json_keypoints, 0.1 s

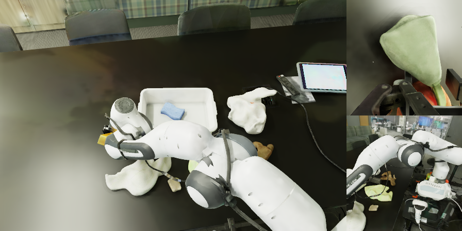R 640 557 40, 21 24 -95, 29 91 29, 50. Camera -43 373 1073, 61 -7 -79, -11 -99 0
{"arm": {"points": [614.7, 527.9, 153.6, 630.0, 524.7, 29.6, 650.2, 588.3, 50.1]}}

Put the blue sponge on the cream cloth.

{"arm": {"points": [613.5, 527.0, 154.1, 628.5, 523.4, 30.1, 648.7, 587.2, 50.3]}}
